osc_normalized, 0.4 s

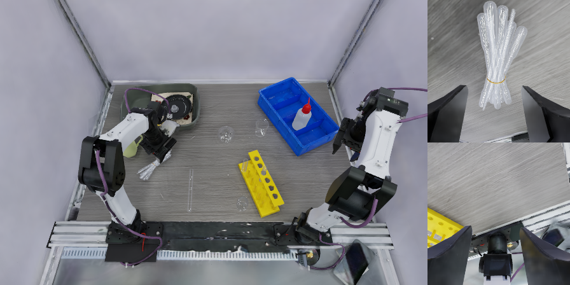R 229 -427 207, 14 -7 -99, -46 -89 0, 54. L 298 257 60, 6 -4 -100, -60 -80 -1, 59. Camera -171 -10 951, 51 3 -86, 1 -100 -2

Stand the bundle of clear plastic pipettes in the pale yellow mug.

[0.000, 0.000, 0.000, 0.000, 0.000, 0.000, -0.26, 0.003, -0.003, 0.002, -0.004, 0.006, -0.002, -0.39]
